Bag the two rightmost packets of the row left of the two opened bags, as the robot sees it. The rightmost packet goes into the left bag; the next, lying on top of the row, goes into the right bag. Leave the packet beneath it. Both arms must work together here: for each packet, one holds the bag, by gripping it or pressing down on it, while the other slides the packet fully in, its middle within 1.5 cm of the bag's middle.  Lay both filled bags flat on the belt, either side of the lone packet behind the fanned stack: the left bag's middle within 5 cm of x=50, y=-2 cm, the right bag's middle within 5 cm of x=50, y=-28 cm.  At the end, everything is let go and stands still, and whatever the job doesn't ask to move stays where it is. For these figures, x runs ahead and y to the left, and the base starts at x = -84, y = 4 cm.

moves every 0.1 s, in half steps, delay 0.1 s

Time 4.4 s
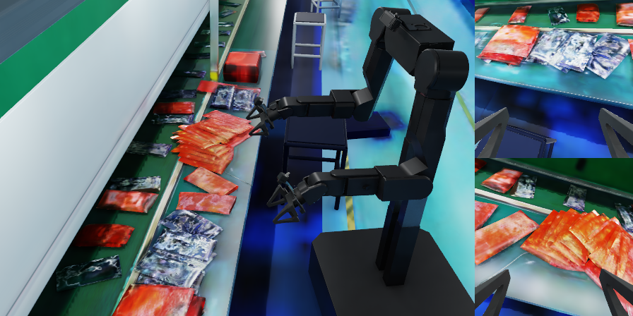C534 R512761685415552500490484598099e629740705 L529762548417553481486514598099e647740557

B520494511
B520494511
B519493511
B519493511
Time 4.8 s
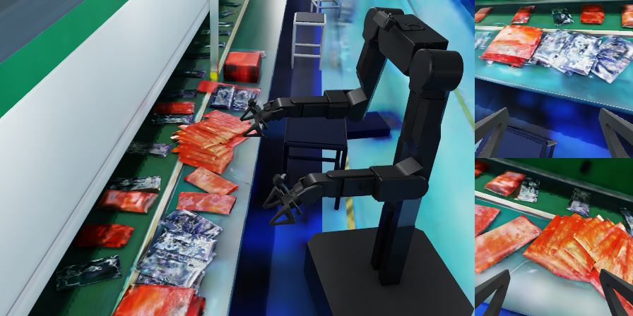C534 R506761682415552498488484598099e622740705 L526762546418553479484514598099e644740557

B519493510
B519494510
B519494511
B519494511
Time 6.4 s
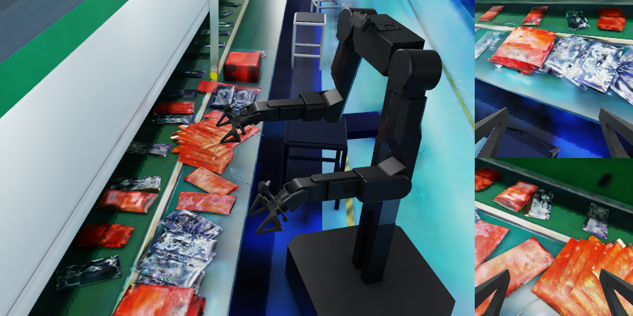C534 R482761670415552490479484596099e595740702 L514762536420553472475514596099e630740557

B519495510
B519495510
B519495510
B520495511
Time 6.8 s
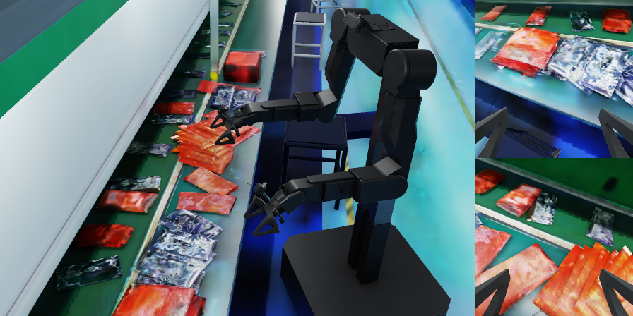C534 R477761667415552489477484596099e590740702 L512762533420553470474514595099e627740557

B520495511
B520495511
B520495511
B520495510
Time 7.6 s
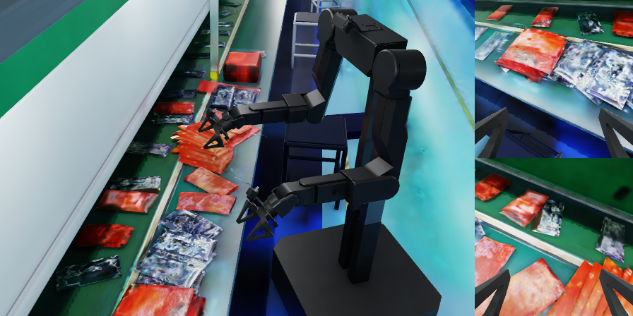C534 R466761659416552485473484595099e577740699 L507762528422553467469514594099e621740557

B520495511
B520495511
B520495510
B520495510
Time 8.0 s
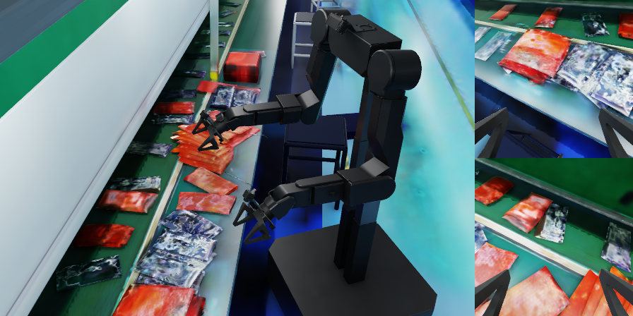C534 R460761655416552483471484594099e570740698 L504762525423553465467514593099e618740557

B520495510
B520495511
B520495511
B519495511
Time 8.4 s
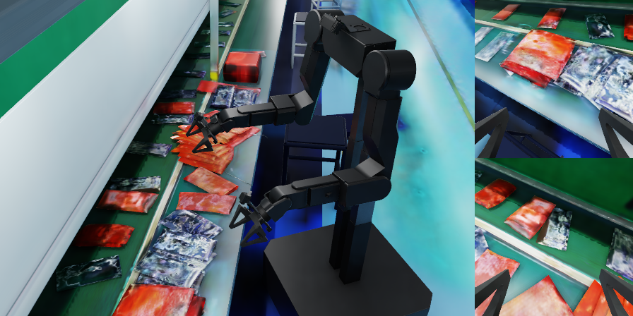C534 R455761651417552481469484594099e564740696 L501762522423553463465514593099e614740556

B519495511
B519495511
B519495510
B520495510
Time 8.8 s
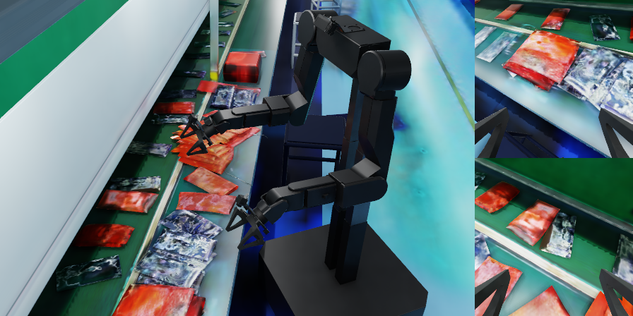C534 R450761647417552479467484593099e558740695 L499762519424553462463514592099e611740556

B520494511
B520494511
B520494511
B520495511
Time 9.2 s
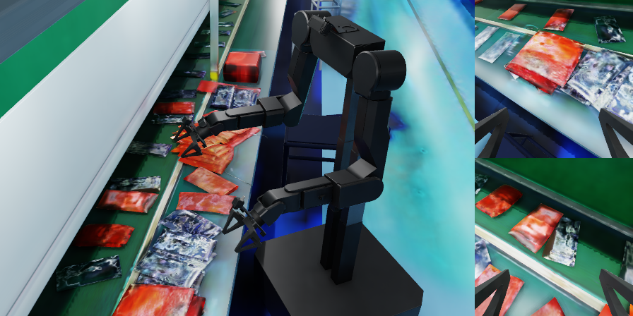C534 R444761643418552477464484592099e551740693 L497762516425553460461514591099e608740555

B520495510
B520495510
B519495511
B519495511
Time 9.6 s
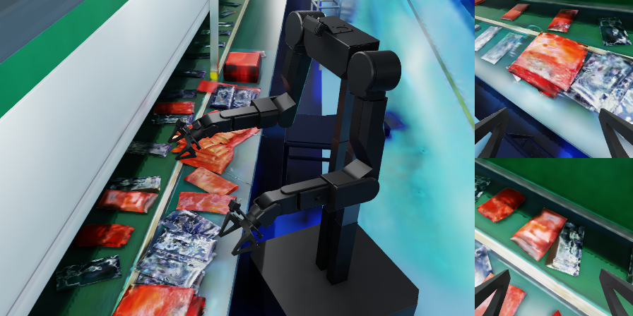C534 R438761638418552475462484591099e544740691 L494762512426553458459514590099e604740554

B519495511
B520495511
B520495510
B520495510
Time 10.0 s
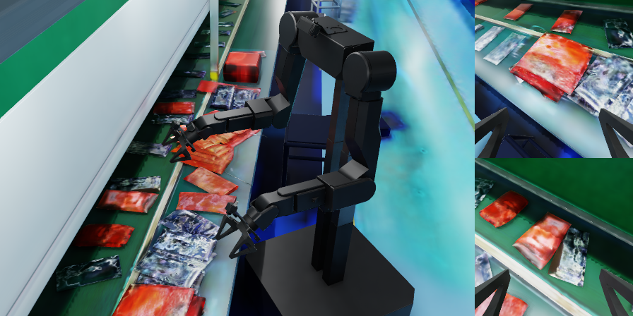C534 R434761634419552474460484590099e539740689 L492762509427553457457514589099e602740554

B520495511
B520495511
B520495511
B520495510
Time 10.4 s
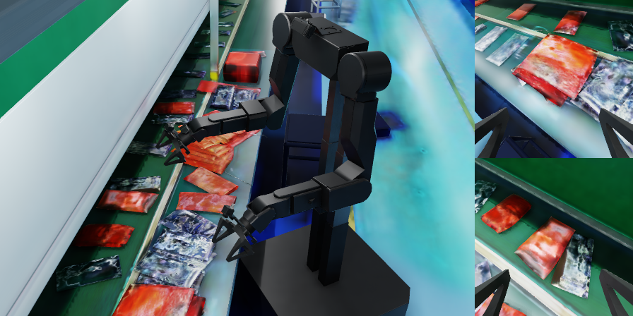C534 R429761629419552472458484589099e532740686 L490762506428553455455514588099e598740553

B519494510
B519494510
B519494511
B520495511
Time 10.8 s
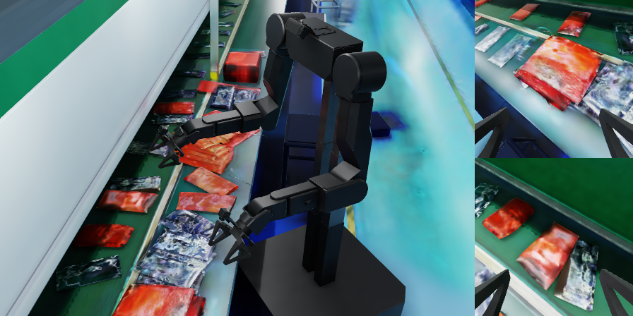C534 R424761625420552470456484588099e526740684 L488762503429553453453514587099e595740552

B520495511
B520495511
B520495511
B520495510
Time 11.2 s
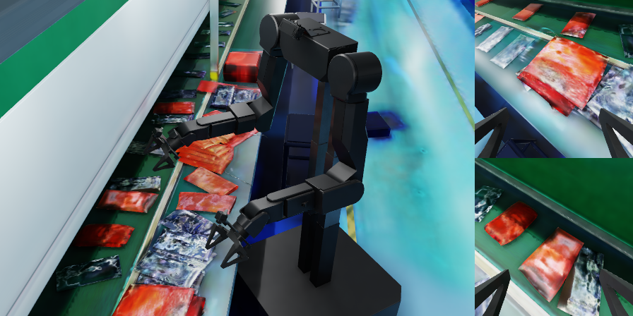C534 R420761620421552468454484588099e521740682 L486762500430553452451514586099e592740551

B520495510
B520495510
B519495511
B519495511
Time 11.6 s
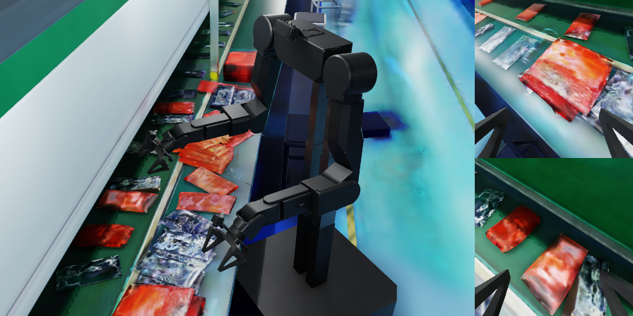C534 R415761616421552467453484587099e515740679 L484762496431553450449514585099e589740550

B519495511
B520494511
B520494511
B520494511
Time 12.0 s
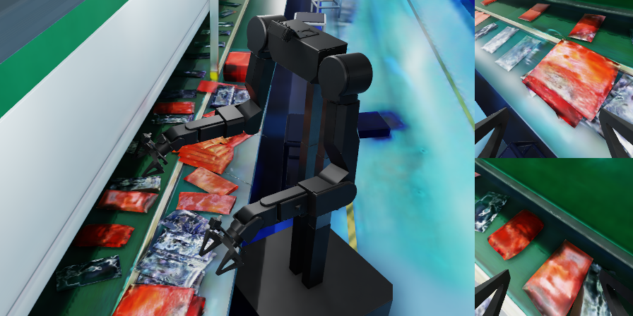C534 R411761610422552465451484585099e509740676 L482762493432553449447514584099e586740549

B520495510
B520495510
B515496507
B510497504
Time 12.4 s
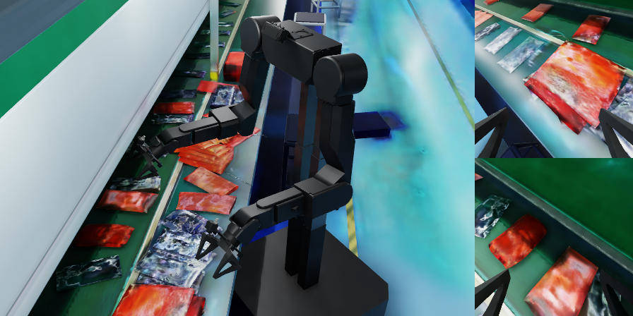C534 R406761606423552463449484584099e503740674 L480762489433553447446514583099e583740548

B505499502
hold
hold
hold
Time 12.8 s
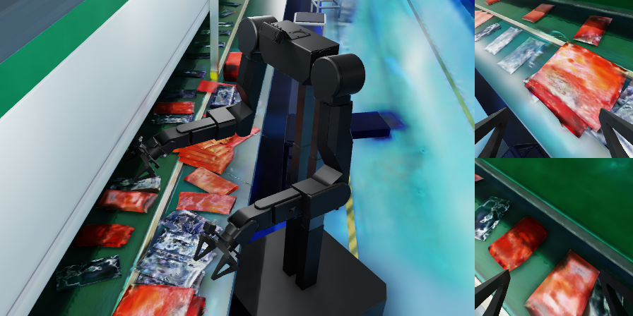C534 R405761604423552463448484584099e501740672 L479762488434553447445514582099e582740547

R512504500500504496500 L498504511500504500500
R525506502500508493500 L497506519500510500500
R548506503498514489500 L499510538503518499500
R570514502497518482500 L504516553502524497500
R580516502497518479500 L507518559502528497500
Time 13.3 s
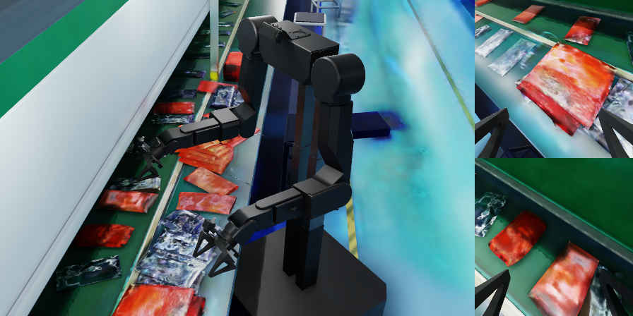C534 R410763606424558469454487588099e505741671 L478763493429553454452512587099e583739547

R574508507497520482500 L502516563501530498500
R553502506496516488500 L502510544498522499500
R557504504496518488500 L503514547501522498500
R565508511499522483500 L502516556502528497500
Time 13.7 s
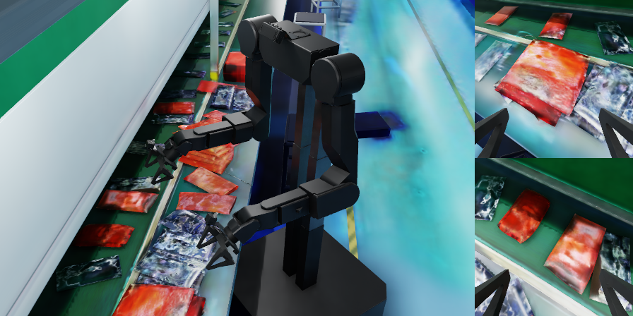C534 R424766607429568480467493594099e518743666 L477766505421554470471511595099e588738545

R561508501496516483500e537502495 L505516548502524497500
R559508505497516486500e529500502 L505514548501522498500
R562506507500516486500 L504516557501526498500
R558508506500514486500 L505516551502522497500
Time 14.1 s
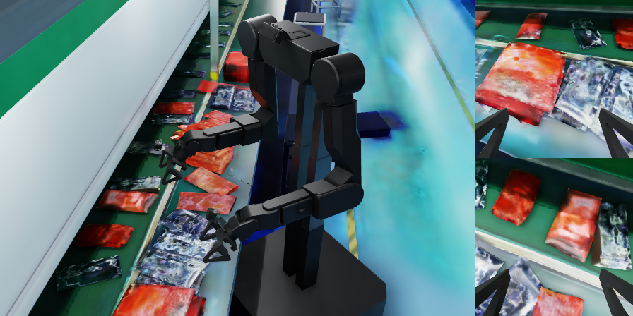C534 R436769611436576490481497598099e525743663 L476768516418555486489509599099e591737543

R564510496496514483500e531498496 L506518549502522497500
R566508505499520483500e524498504 L504516557501528498500
R557506501500512488500 L505520548502524497500
R557516504499512487500 L505518541502520497500
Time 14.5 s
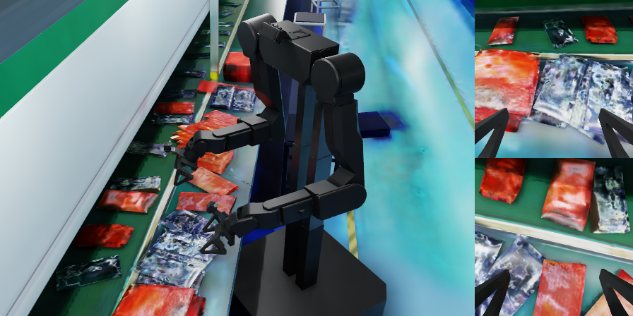C534 R448772611445584496492499600099e531743662 L476769527416555501506508600099e592736541

R567522503498516484500e528498504 L503520543502522497500
R573526504497516482500e523496512 L503522547502524497500
R567530503500510486500 L502522549500524496500
R563536510500512488500 L497518548499526497500
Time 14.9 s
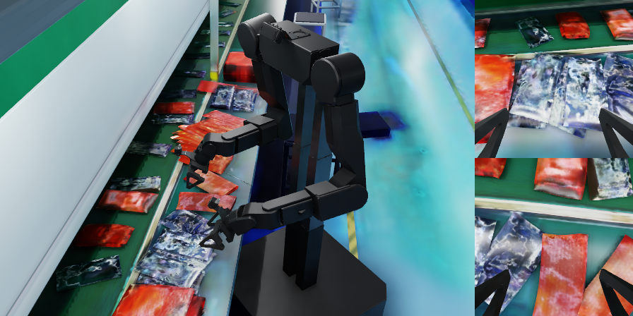C534 R459776612454589500503501600099e536742662 L477773536418556514520505598099e592735539

R559536505500510486500e512498515 L495512537501522498500
R549530501500508488500e492500523 L497522538499524497500
R532526502503500492500 L498528551501528498500
R525522502502502494500 L499528542500522496500
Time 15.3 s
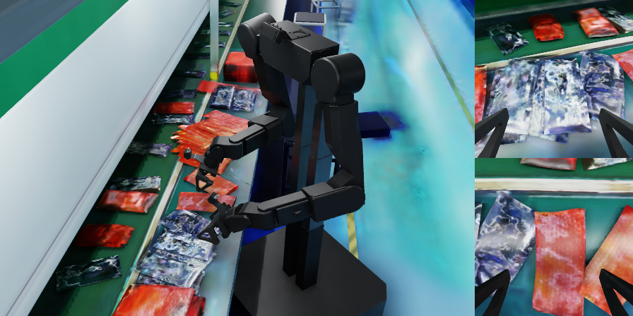C534 R468780613460592503511502599099e538742664 L476775547422555530537504593099e589735537

R518518505 L498534539500518496500
R515516503e470504524 L496538550499522497500
R512512500e461504527 L498544556500522496500
R499508502504492500500 L493526536501512498500
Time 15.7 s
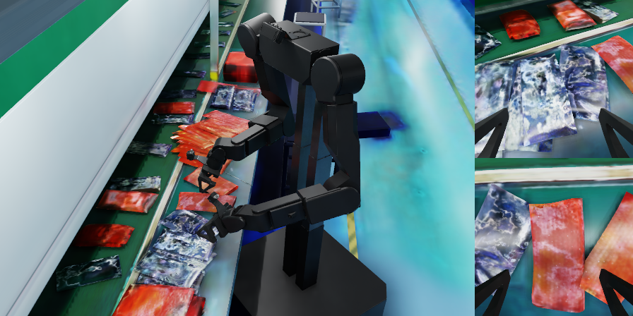C534 R472782613462592503513502599099e538742665 L477781556428556541551503586099e585734535

R494502498 L492522531503510499500
R498504496 L492522531500512500500
Re471502512 L493526533501512498500
Re466502516 L493518533503510499500
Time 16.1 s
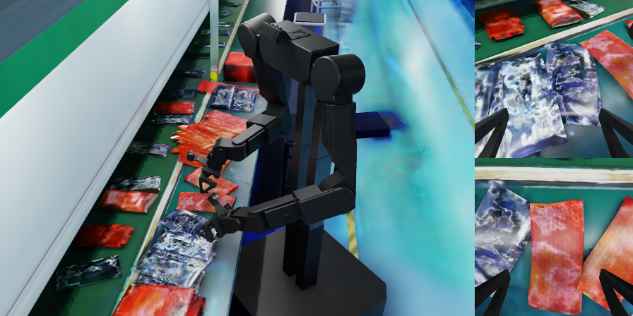C534 R472783614462593504512501599099e534742668 L476786562432556547558502582099e581735535

R494500498 L495518523499508497500
L495512516501506498500
R506502502 L493508515500506500500
R504502500 L493510515
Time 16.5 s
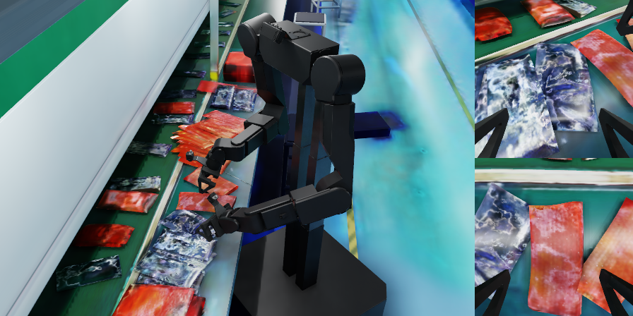C534 R471783614462592504511500599099e531742670 L476788566434556551561501579099e578735535

Re476500511 L494508517500506500500
Re472500513 L493510519500506500500
R492498502 L493510515500506500500
L492506512
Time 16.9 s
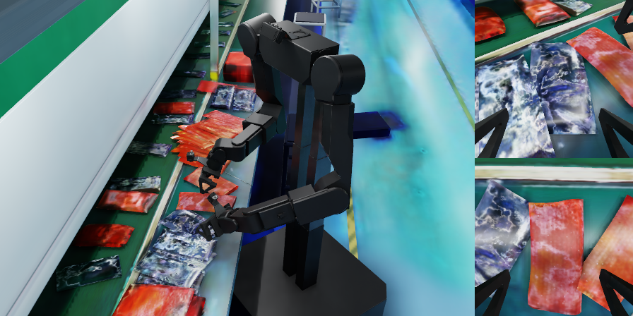C534 R471783614462592504511500599099e529742671 L476790569436556553564501577099e577735535

L494504506
L495502504
L494500506
L493500503
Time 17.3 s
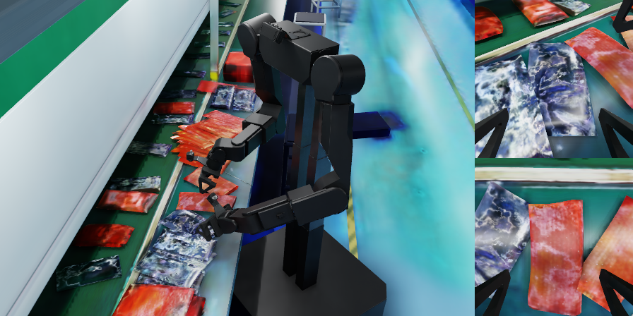C534 R471783614462592504512501599099e528742671 L476791569436556553564500577099e576735535

L495500504
hold
hold
hold
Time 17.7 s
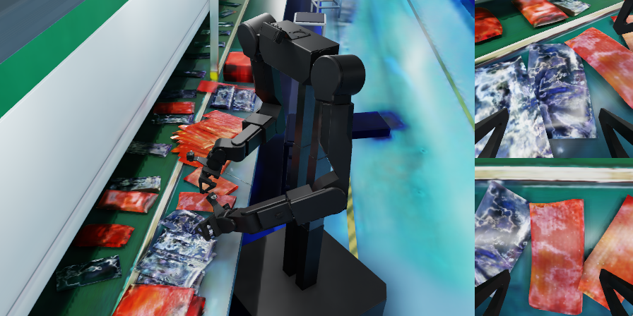C534 R471783613462592504512501599099e528742671 L475791570437556554565500576099e575735535

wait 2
R497512501499500497500 L492506509500500500495
R496522502 L484512518500498500495
R489536510500504496500 L471518531500498500494
R489542510500504493500 L467522536
R484532514 L475518527
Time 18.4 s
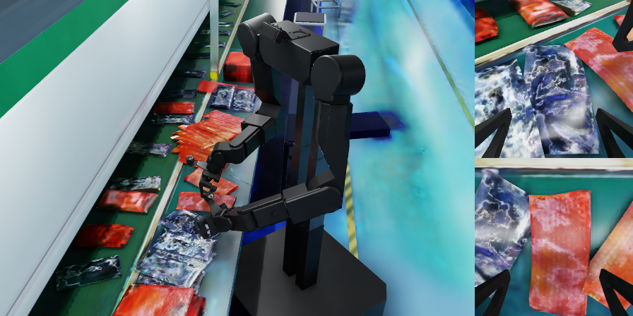C534 R471789613467594502512502599099e527742671 L470794575436556553565501576091e571736538

R490528508502502497500 L483518520501498498500
R495526508e486500503 L487518513
R493522507499502497500e485500505 L486516515
R490516508 L485510512500498500500
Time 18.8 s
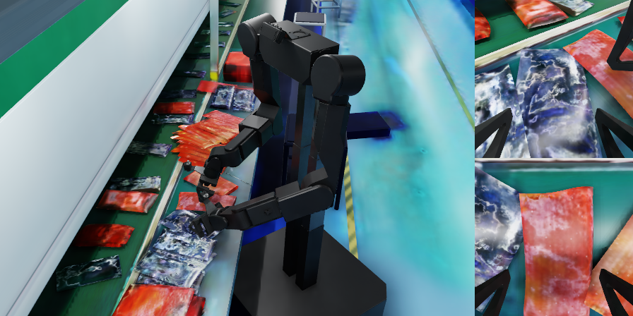C534 R470794614469595503513502599099e526742671 L468796579436556553564500577091e566737541

R497514505 L488508507
R500514500 L495512504
R500514500 L497516501
R499514502501502498500 L498516499
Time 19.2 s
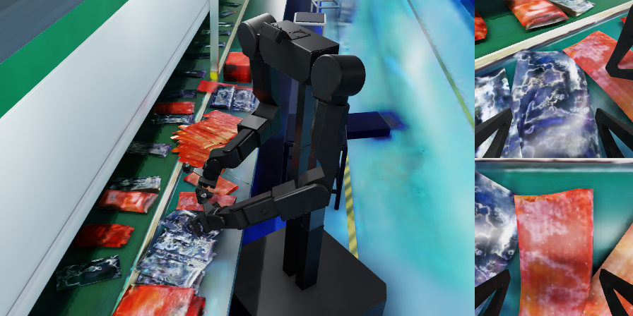C534 R469797615469595503512501599099e524742671 L466798581436555553564500577091e564737543

R500514500 L498516499
R499508497 L498512499
R502504497e496500500 L499506497
R503500495
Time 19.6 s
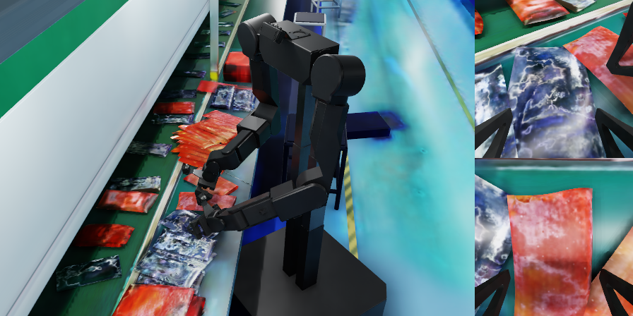C534 R469799616470595504514500599099e524742671 L466801581436556553564500577091e562737543

hold
hold
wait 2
R497506501 L497506498
R494514501 L497514498500498500500
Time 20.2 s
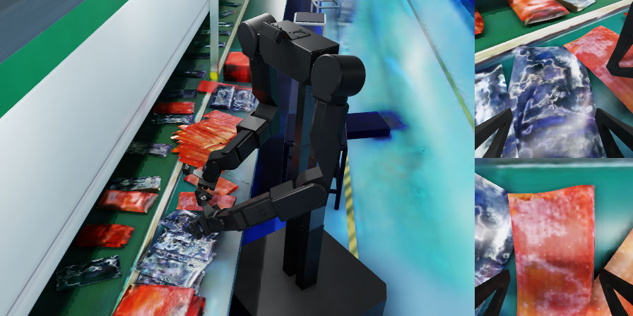C534 R469799615469595503514501599099e524742671 L466801581436556553563500577091e562737543

R499524502 L498522499
R501526503 L501522503499498497500
R502524501 L501520503
R504524498 L499512502
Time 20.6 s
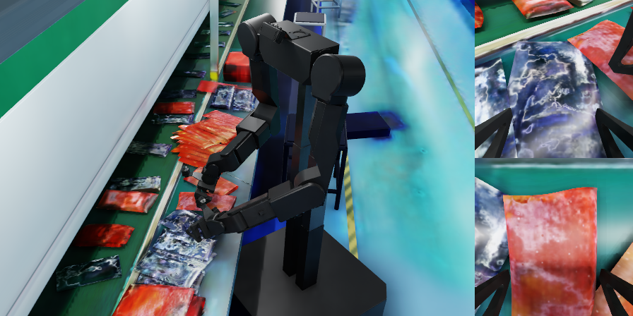C534 R468802616468595504512500599099e524742671 L465804580435556551562500578091e560737544

R502520497 L499510502
R501516498 L499508502
R502508497e490500501 L501506503
R505504496e492500502
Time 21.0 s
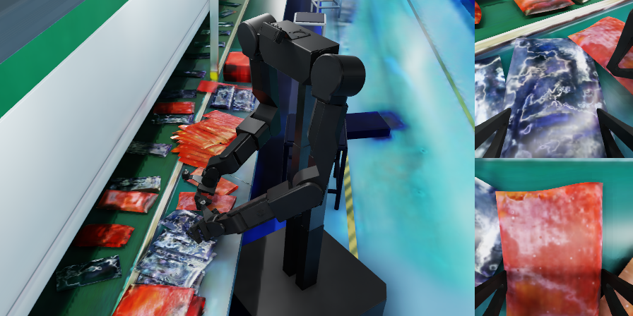C534 R468805616469595504513500599099e524743670 L465806581435556551562500578091e559737544

hold
hold
R496502502500500500460 L500504500500500500460
R497502501500500500460 L500502500500500500460
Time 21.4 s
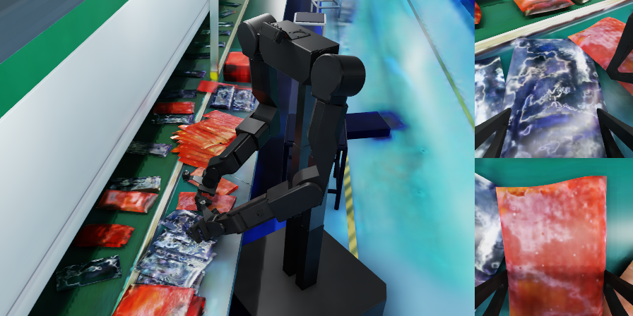C534 R468805615470595503514501599092e524743670 L465806581435556551562500578084e559737544

R499502502500500500460 L500500500500500500460
R499502502500500500460 L500500500500500500460
R501502503500500500460 L500500500500500500460
R501502503500500500460 L498500499500500500460
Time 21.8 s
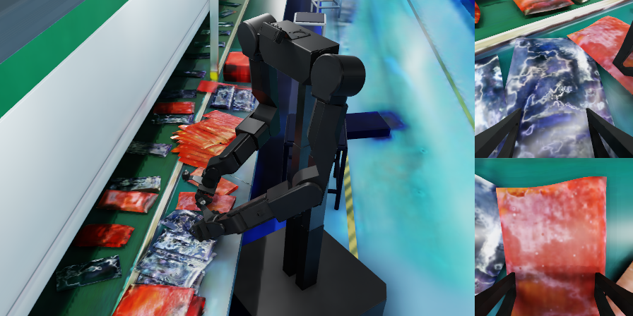C534 R468805615469595503514501599078e523743670 L465806581435556552562500578069e559737544

hold
hold
R501486503 L501484498
R502470501 L502468497
R491446503499502502490 L518446498502496504490
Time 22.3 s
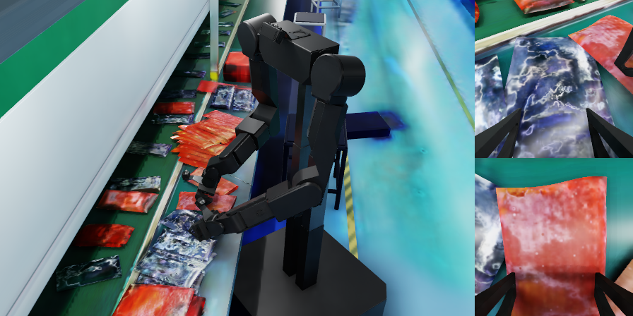C534 R469804616471596505514500599078e522742671 L464804582437558552563500577069e562737544

R480428501497504505490 L533436493502492504490
R456440512496510507490 L565454499501488503490
R438460519496518507490 L572466506501484506490
R433472523497522505490 L576470511504482505490
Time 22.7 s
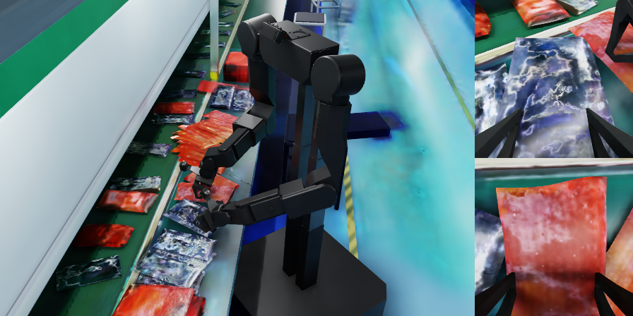C534 R464796620472596507521499598078e518742674 L472795582432557547557501582069e575739547

R430478531497522505490 L574474510503482502490
R434486536498524503490 L570472509501482503490
R436490540500524500490 L571474512501482503490
R458494525500516500490 L554482509501488503490
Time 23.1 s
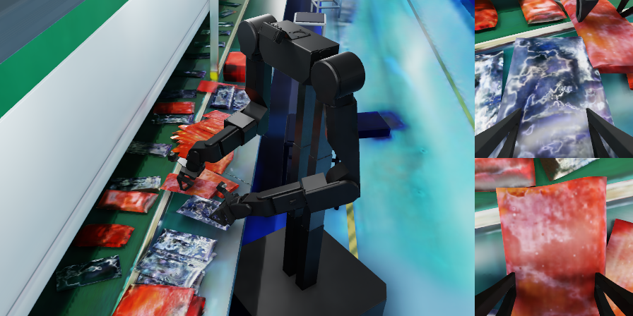C534 R451792627471595510536501593078e512741673 L485791586426556538546500589069e591740554

R462494523502514501490e495502485 L542490513500490500490
R471500522499514497490e500504481 L532492513499488502490
R466498519499516502490 L530490524501490503490
R474496507499512502490 L533496531503492499490
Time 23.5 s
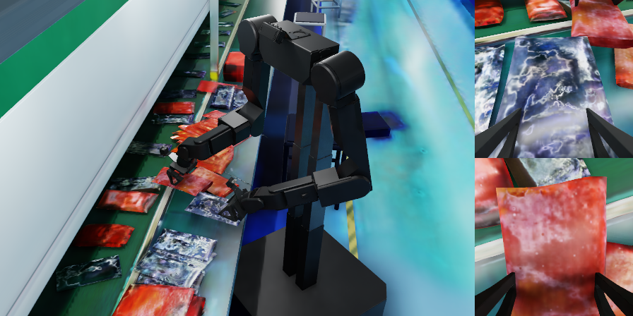C534 R444791633472595514544500590078e509741673 L491790588424556533541501591069e599739558

R483498504498510499490 L521492526503492502490
R490500501498506499490 L511490516
R492500502 L514494516
R492500502498506499490 L512494515500496500490
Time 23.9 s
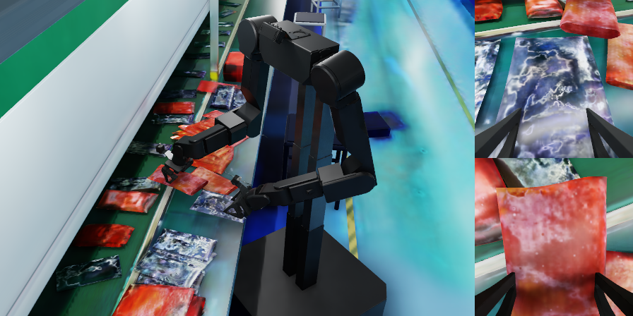C534 R440791635472595515548500588078e507741671 L494790591423556530537501593069e603739563

R489500502498506499490e504504483 L514494519
R484498502498506499490e503504481 L514492523503494502490
R490498505500508500490 L514494519502494501490
R493500496 L514494519
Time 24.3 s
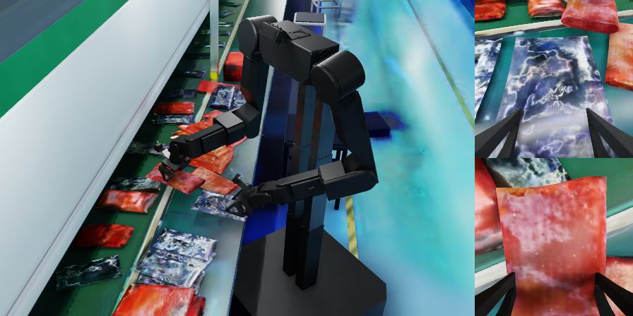C534 R437791637473595516552500586078e507741670 L495790593422557527534501594069e605739565

R498500496 L510494511
R502500494 L506494506
R503500492 L506494506
R502500494 L506494506
R503500492 L506494506
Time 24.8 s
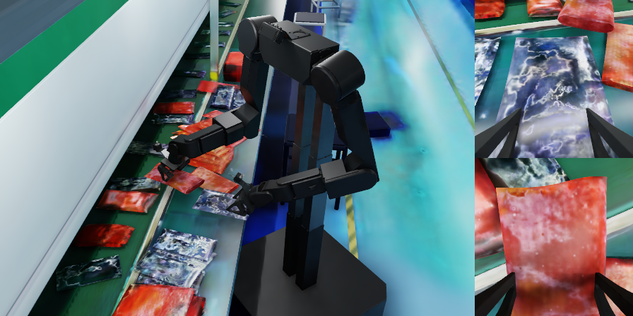C534 R437791637473595516553500585078e506741670 L496790594422557527533501594069e606738567

R502500494 L506498506
L505500503
hold
hold
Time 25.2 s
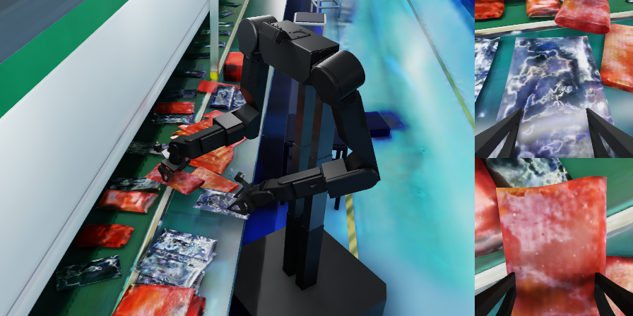C534 R437791636473595516553500585078e507741668 L497790594422556527533501594069e607738567

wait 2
R506500480
R513498458
R519498441496498500490
R523500439
R522502455
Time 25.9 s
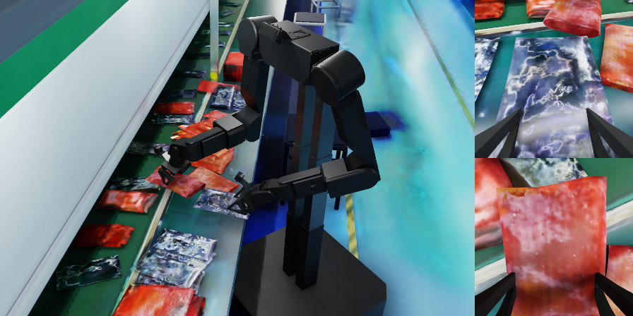C534 R439790629473595515553502585078e507742664 L497790594422556527533501594069e607738567

R517502463
R514500471e514504471
R514502471e516504472
R519506467
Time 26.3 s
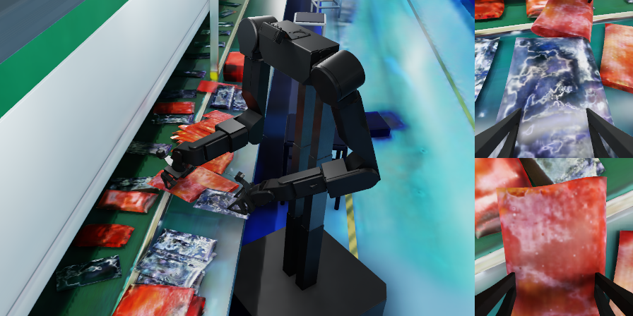C534 R442790622473595515552501585078e509742658 L497790594422556527533501594069e607738567

R512502477
R506500480
R505502477
R504502476500496500490
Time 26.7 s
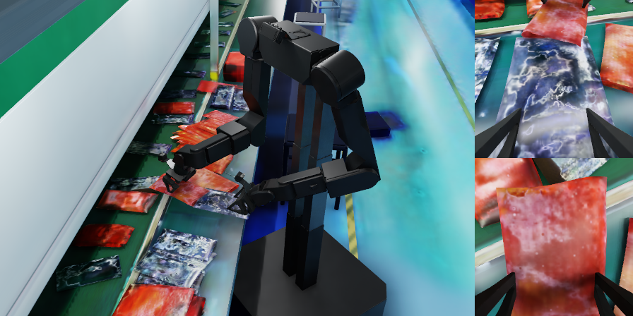C534 R444790618473595515553501585078e511743654 L497790594422556526532501595069e607738567

R503500473500492500490
R502498471498486499490 L500500504
R502498468497482501490 L500500504
R503496473497480501490 L500500507
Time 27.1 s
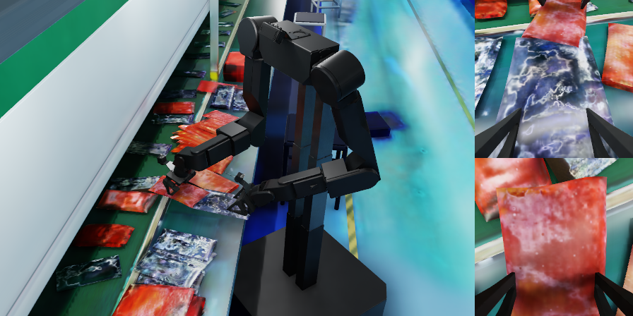C534 R444791615472595514547501588078e510743653 L497790593422557525532501595069e607738567

R505496477500480500490 L500500507
R508498484500486500490 L500500507
R514500485497488501490 L501502506
R519502489498488499490 L501502506
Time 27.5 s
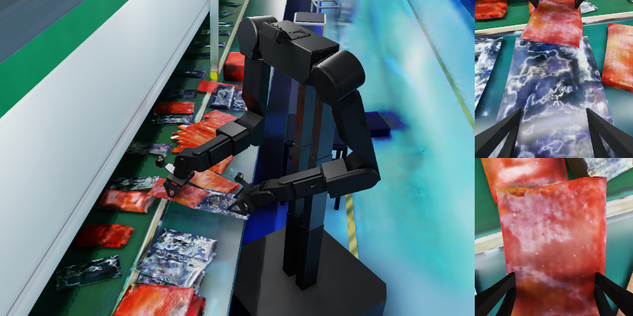C534 R444791612470595512538500593078e509742655 L497790593422556526532501595069e607738567

R519496489497488501490e496500521 L501500506
R515496491497492501490e495500518 L500502504
R511496490
R507496493
